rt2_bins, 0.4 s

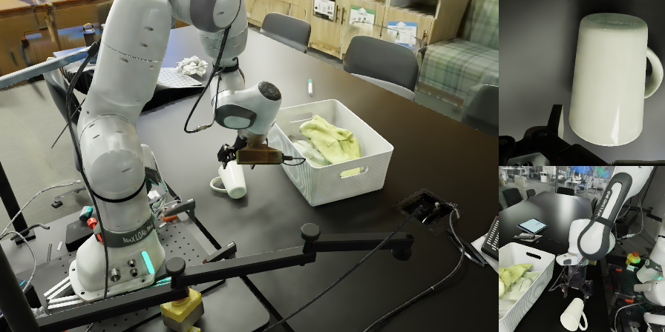R 413 202 100, -7 38 -92, -94 29 19, 89. Camera -144 -734 879, 44 69 -58, 84 -54 0

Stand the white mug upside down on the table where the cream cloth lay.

0 126 120 110 193 126 122 0
